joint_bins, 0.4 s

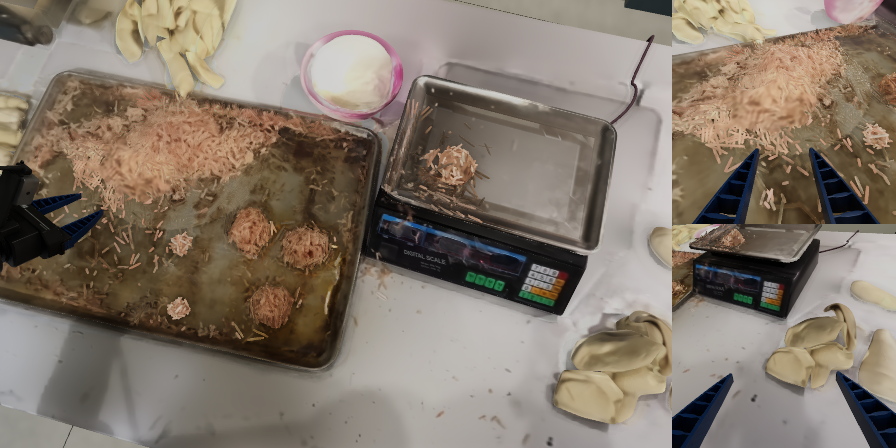R joints 51 -44 -70 -130 63 -66 52, 239 -408 142, 74 33 -58, 37 -93 -5, 101. L joints 7 50 40 -99 -89 -72 -51, 389 459 64, 75 -34 -57, -36 -93 7, 49. Camera 204 -11 820, 32 8 -94, 25 -97 0

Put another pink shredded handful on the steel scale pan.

128 128 128 128 128 128 128 255 159 123 153 130 134 129 150 121
